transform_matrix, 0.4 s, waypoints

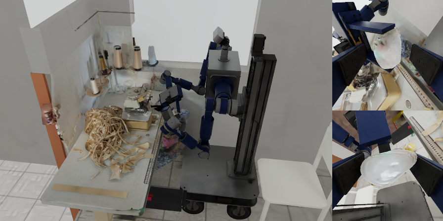R 276 116 180, -26 85 -45, 79 -8 -61, 67. L 274 139 186, -5 -94 -32, -43 31 -85, 68. Camera 113 1616 1232, 12 -82 -56, -99 -14 0
right matrix: 0.561 0.786 -0.260 0.276 0.514 -0.084 0.854 0.116 0.649 -0.612 -0.451 0.180; gripper: 0.067
left matrix: -0.900 -0.433 -0.050 0.274 -0.098 0.313 -0.945 0.139 0.424 -0.846 -0.324 0.186; gripper: 0.068

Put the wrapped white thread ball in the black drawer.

right gripper: 0.027
left matrix: -0.900 -0.434 -0.046 0.270 -0.100 0.307 -0.946 0.114 0.425 -0.847 -0.319 0.178
